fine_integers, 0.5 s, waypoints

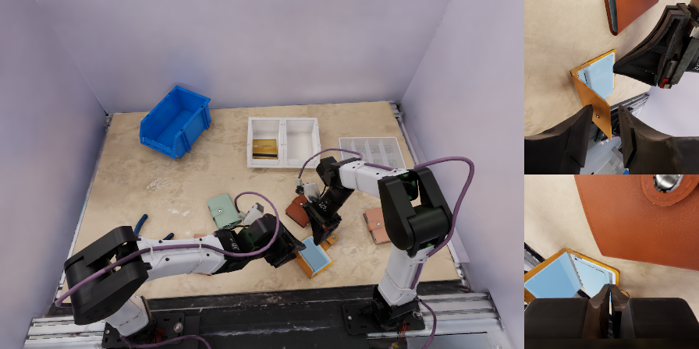R 214 -165 18, -29 43 -86, 42 -75 -51, 0. L 170 -93 69, 36 -60 -71, 37 -61 70, 34. Camera -90 3 864, 54 -2 -84, -5 -100 -1
21438,-16478,1773,-25316,-6784,2364,0,16970,-9330,6887,22890,6387,2594,3400

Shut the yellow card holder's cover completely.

21562,-16440,1078,-25328,-6844,2220,0,18668,-12247,7649,21867,6081,2856,3459
